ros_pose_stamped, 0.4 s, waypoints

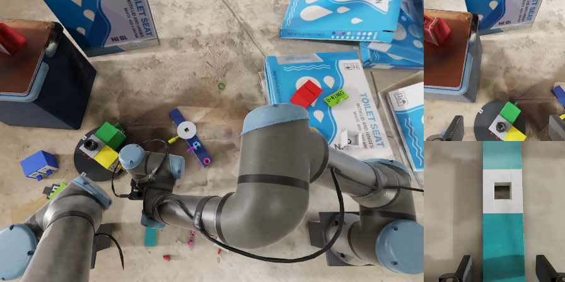R 172 241 20, -26 0 -97, 1 100 0, 69. L 370 506 609, 49 -1 -87, 2 -100 2, 87. Camera 75 7 945, 33 -1 -94, -1 -100 1
right_pose: {position: {x: 0.1719, y: 0.2409, z: 0.0204}, orientation: {x: -0.005, y: -0.991, z: -0.002, w: 0.131}}
right_gripper: {position: 0.0686}
left_pose: {position: {x: 0.3703, y: 0.5065, z: 0.6095}, orientation: {x: 0.968, y: 0.014, z: 0.251, w: 0.007}}
left_gripper: {position: 0.0875}

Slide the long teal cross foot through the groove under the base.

right_pose: {position: {x: 0.1689, y: 0.2412, z: 0.0141}, orientation: {x: -0.004, y: -0.991, z: -0.001, w: 0.132}}
right_gripper: {position: 0.0682}
